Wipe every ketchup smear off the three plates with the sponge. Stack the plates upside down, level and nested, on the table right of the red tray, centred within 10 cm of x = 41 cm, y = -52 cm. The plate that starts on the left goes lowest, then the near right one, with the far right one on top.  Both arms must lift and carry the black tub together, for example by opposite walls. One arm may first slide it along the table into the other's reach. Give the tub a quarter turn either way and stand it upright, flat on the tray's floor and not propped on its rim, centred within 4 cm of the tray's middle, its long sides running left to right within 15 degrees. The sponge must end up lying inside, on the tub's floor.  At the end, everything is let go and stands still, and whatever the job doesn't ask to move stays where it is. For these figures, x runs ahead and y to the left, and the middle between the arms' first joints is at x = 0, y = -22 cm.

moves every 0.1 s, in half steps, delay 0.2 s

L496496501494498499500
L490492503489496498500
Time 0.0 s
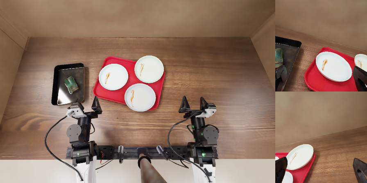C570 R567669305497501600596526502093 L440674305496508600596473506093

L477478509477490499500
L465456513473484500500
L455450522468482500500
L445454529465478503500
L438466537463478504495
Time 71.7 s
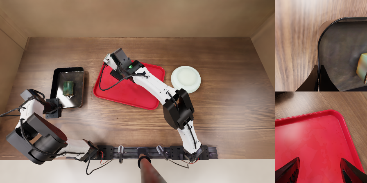C570 R468688352459578547555480581055 L391711297501598522495479598003

R420526481486502522500 L481488445504536502498
R421526478485500520500 L476488446504538502498
R421528478485500520500 L474488450507542503498
R421528475485500520494 L469488456508544504498
R422530472485500520494 L462488461508548504498
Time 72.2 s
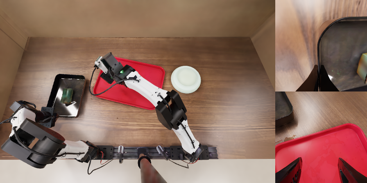C570 R453690347449574544557491582051 L387711285505598520510480597002

R423532471485500520494 L456488470508550504498
R424532468482498520500 L455488475508552504498
R425534467481498518495 L457488484509552506498
R427534466482498520500 L460488489509550506498
R431534465483498517495 L467488494509540506498
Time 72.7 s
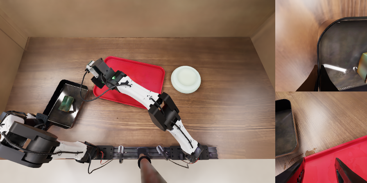C570 R439692340439570539557504582040 L381711277512598518534479592002

R440536467483498514500 L473488500509530506498
R450534474486498512500 L478488501508522504498
R459532480487498509500 L482488503508514504498
R465530485489500508500 L482488503508510504498
R467528489490500507500 L485488503508506504498
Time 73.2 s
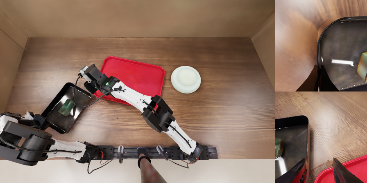C570 R429694333433566533555514582036 L379711276515598516549479585002

R471528491492498506500 L485488503508506504498
R474528491492498506500 L486488505508504504498
R478526493493498505500 L489490508507502503498
R478528493492498503494 L494490509507500500498
R477530492492498503494 L497492510507498500498
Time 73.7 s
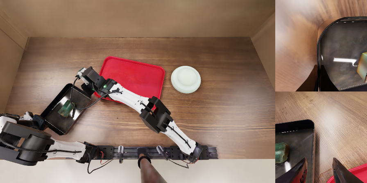C570 R425694331430564532554519582036 L377710276514598516552479583002

R478530493494498502500 L501494509506496498498
R482530496496498501500 L503496508506496498498
R486526500 L504496509506496498498
R490524503 L503496508506496498498
R489524505 L503496508
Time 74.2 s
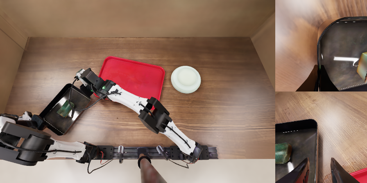C570 R423695329429564530554521581030 L376710276513598517553478582002

R491524504 L502496506
R494524502 L502498503
R496514501 L501498502
hold
R498496501
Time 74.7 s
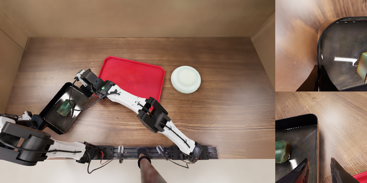C570 R422699329429565529554522581030 L377710277514597519551476582002

R501496502
hold
hold
R497494502500498500500
R491490501
R488490501
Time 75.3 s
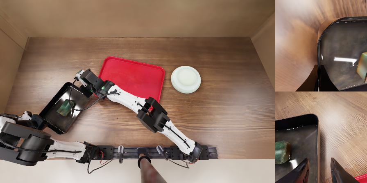C570 R422698329429564529553522582030 L377710277514597520551476582002

R489498498499496498500
R491520494
R493538490
R495554486
R494566482
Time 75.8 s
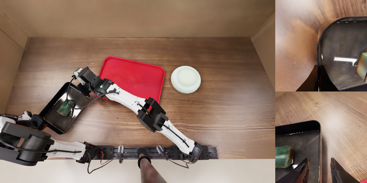C570 R419696330427562529552523582030 L377709277514597520551476582002

R499580478497498492500
R503586476495498489500
R506574481495500489500
R510558486496500491500
R509542489497500492500
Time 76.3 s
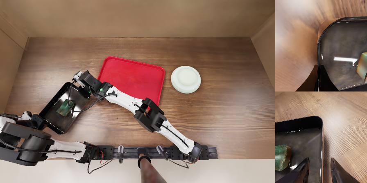C570 R417703328426561528551523583030 L377710277514597520551476582002

R509536491497500492500
R509534491497500492500
R509534491497500492500
R509534491497500492500
R509532491498500494500
R505524494
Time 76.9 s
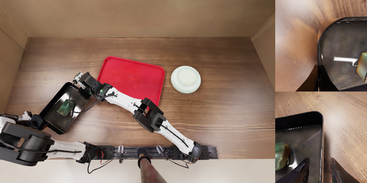C570 R417704328426562528551523583030 L377710277514597520551476582002

R503512498
R501498502500502500469 L500498500
R500494503500502500469
R500478503500500500491 L497486500
R498462501 L497474500
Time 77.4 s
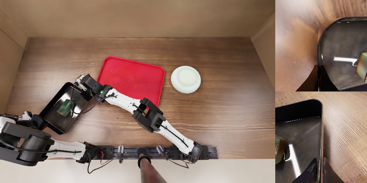C570 R418709327429565528552520583003 L377709277514597519551476583003

R497432502 L495452503
R495404506499502508500 L490428510505504504498
R494388512503502510498 L486416515508504504498
R496382512503502510498 L487416516509504506498
R499392513504502509498 L491432519511506505498
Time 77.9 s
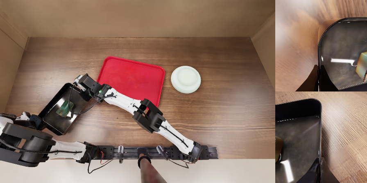C570 R418705325430567525551522583003 L377703274515598515549480585003

R500406514506504508498 L492446520511506505498
R503422515505504507498 L492464520511506502498
R503432515503504508498 L491472519511506502498
R500438514504504509498 L491478519511506505498
R499442513504504509498 L491480519511506505498
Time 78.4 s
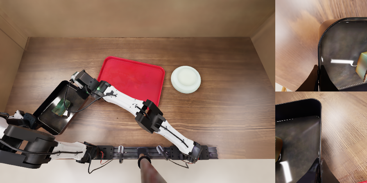C570 R418697325430567525551522583002 L377696274515598515549480585003

R499444513504504509498 L491480519510506503498
R500444514504504509498 L491480519510506503498
R501448512503504508498 L492482516510504503498
R500456507500502507498 L495490513507504503498
R500462500500500507498 L497494510506504501498
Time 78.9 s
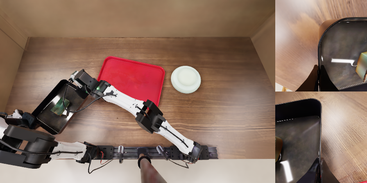C570 R417695326430566527551521583002 L376694275514598517550478584003

R499468498497500507498 L497498507
R498474497496500505498
R498482494495498506498
R497484495495498506498
R497486495495498506498 L499504498
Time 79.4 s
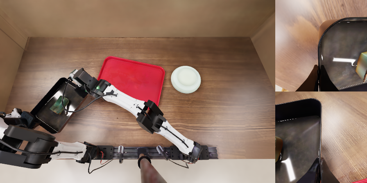C570 R418692327430566529552519583002 L377693276514597519551476583003

R495486493495498506498 L499504498
R495486493495498506498 L499504498
R497488495495498506498 L500504497
R497488495495498506498 L500504497
R497488495496498505498 L500504497
R497490495 L500504497
R497490495 L500504497
R497490495 L500504497
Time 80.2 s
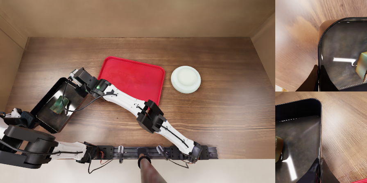C570 R418692327430565528552520583003 L377693276514597520551476583003

R495490496 L500504497
R495490496 L500504497
R495490496 L500504497
R495490496 L500504497
R495492496 L500504497
R496492498 L500504497
R496492498 L500504497
R496492498 L502504499
R497492500 L502504499
R497492500 L500504497
R497492500 L500504497
R498492501 L500504497
R498492501 L500504497
R498492501 L500504497
R497492500 L500504497
R498492501 L502504499
R498492501 L502504499
R507494503501502502498 L507504503
R517494503501506502498 L512504506497502500498
R538496505500510500497 L524504517497508500498
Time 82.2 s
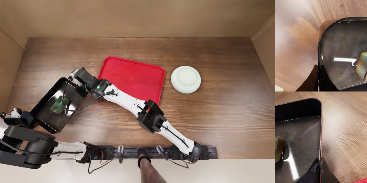C570 R418692326429565527552522583003 L376693277514597520552476582003

R557496508500514500497 L537502528496512498498
R570494509500518500497 L545500536497516500498
R576494510502520499497 L549500539497518500498
R577496509502520499497 L551502537497518500498
R579498511503520498497 L549502539497518500498
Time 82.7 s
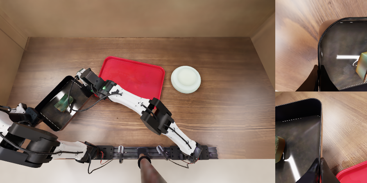C570 R429692328432565533559523577004 L382693283516597519560475576003

R579500511503522498497 L549502539496518501498
R580502512503522498497 L549500539496518501498
R580504512503522498497 L551500540496518501498
R580504512503522498497 L551500537496518501498
R579506511503522498497 L552502539496518501498
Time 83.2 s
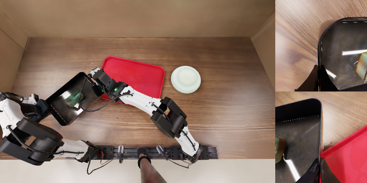C570 R444691330437565543570523567004 L392693293519597517570475566003

R579506511503522498497 L552502539497518502498
R580506509503524498497 L554502542495518503498
R580506509505524497497 L554502542495518503498
R580508509505524497497 L553500543495520503498
R577508509505524497497 L551500545495518503498
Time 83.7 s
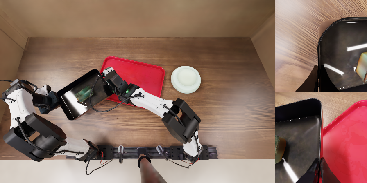C570 R461691332445565552579523556004 L403693303522597514580474555003

R576508510505526497497 L551500547497520502498
R574510511505526497497 L550502550497520502498
R574512511505526497497 L550504550495520503498
R575512513505526497497 L553502553495520503498
R574512511505526497497 L553502553495520503498
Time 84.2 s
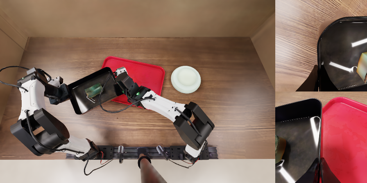C570 R475690333453565559587523544004 L414692312523597510587475542002

R573512510505526497497 L551502552495520503498
R572512508505526497497 L552502549495518503498
R570512509505524497497 L552504549495518503498
R570512509504524495497 L554504548495518503498
R567514509505524494497 L552504549495518503498
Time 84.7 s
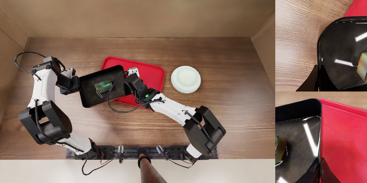C570 R489690334462565566592523530004 L425692323524597507593475528002

R567512509505524494497 L554504548495518503498
R569514507505524494497 L554504548495518503498
R567518509505524494497 L555508547495518503498
R566522507505524494497 L555512547495518503498
R565528508504524492497 L554518545495516503498
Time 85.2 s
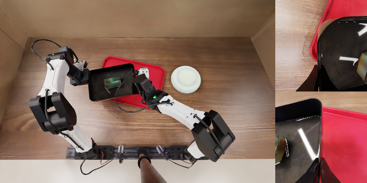C570 R501690335472565570596524517004 L437692334525597504596475515002

R565530508504524492497 L556522544495516503498
R565532508504524492496 L556522544495516503498
R566532507504524492497 L558522547497516502498
R565532505506524491497 L557522546497516502498
R563534507505524489496 L557524543497516502498
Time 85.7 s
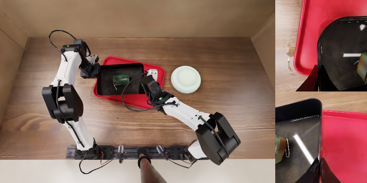C570 R511692336480565573597524505004 L447694342525597500597475503002

R555542505505520489496 L547534535497512502498
R547552504505516489496 L538544527495510503498
R536562502502512489496 L525556514495506503498
R526572501501510487496 L513566508495502503498
R517578503501506487496 L503568498493498505498
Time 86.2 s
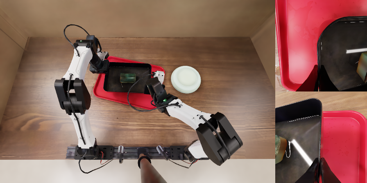C570 R520696337487564576597526495004 L457698350525597499597475492002

R515582497498506487496 L500570490489498505498
R515572494497504485496 L500562486486498505498
R515564494497504485496 L500552486487498506498
R515554494497504485496 L498542484487496506498
R515548494498504484496 L498538484487496506498
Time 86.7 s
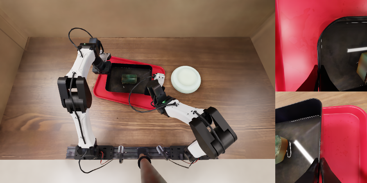C570 R520703337488563577596527494005 L458705352526597501596475490002

R515546494498504484496 L498536484489496505498
R515546494498504484496 L498534484489496505498
R515544494500504486496 L498532484487496506498
R515542497500504486496 L500530486489496505498
R515536494498504484530 L500528486489496505532
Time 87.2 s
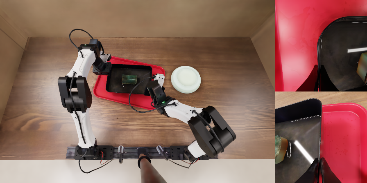C570 R520705337488563577596527494005 L458707352525597501596475490002

R518526494498504484530 L500518486491496504532
R525530490497502478518 L501504492495498503519
R538538488493504473500 L494488502
R537538491493504473500 L489488505
R535536490494502475500 L490488507
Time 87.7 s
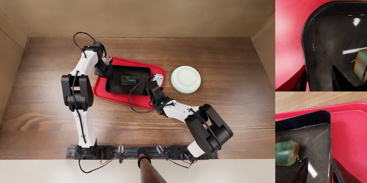C570 R517704338484560578594533494033 L459712350525597495596475492033

R529524492496502481500 L490484510
R524512493497502485500 L491480509
R523488494497502492500 L490460510
R521464495 L488442514508500501500
R523428494 L483420510516500501500
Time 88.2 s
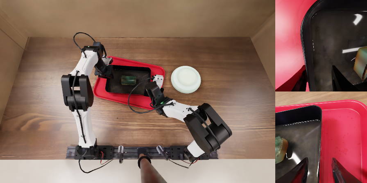C570 R521708337491564576597523493033 L459711349524597493597475493033

R520398493508500504500 L479402505522500499500
R521388488509500506500 L476386490533500499500
R520390483510500507500 L476384473540500498500
R517404486510502507500 L481406467536502499500
R512418489510502507500 L487430468529502499500
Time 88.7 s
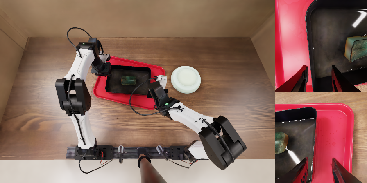C570 R526696330493567574598518493033 L457696347525597504597476491033

R506442498507502507500 L489462481517502500500
R502456506507502507500 L489480488509502499500
R500466510507502507500 L490488497507502500500
R500470510506502505500 L490488500507502500500
R500470510506502505500 L493484500507502500500
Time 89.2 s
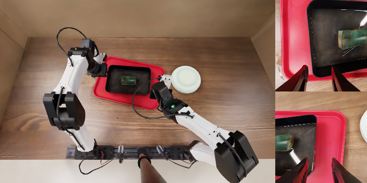C570 R528689328492566575598519493033 L456689343525596513597477489033

R500470510506502505500 L491482501507502500500
R499474508506502505500 L493484500506502498500
R499484506 L496490501
R501494502
L504500499
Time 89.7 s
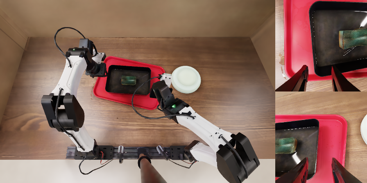C570 R527686328491564576598521494033 L455687343524596516597477487033

L504500499
hold
hold
hold
hold
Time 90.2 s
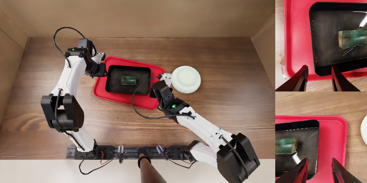C570 R527686328491564577598521494033 L455687343525595516596477487033

hold
hold
hold
hold
hold
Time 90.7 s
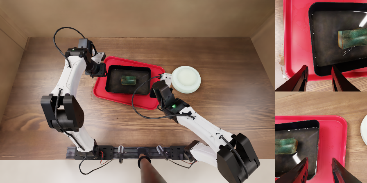C570 R527685328491564577597521493033 L455687343526595516596476487033

hold
hold
hold
hold
hold
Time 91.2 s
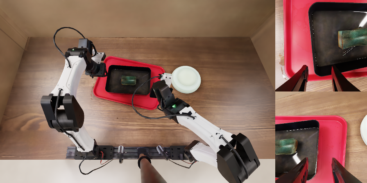C570 R527685329491564577597521493033 L455687343526595516596476487033

done
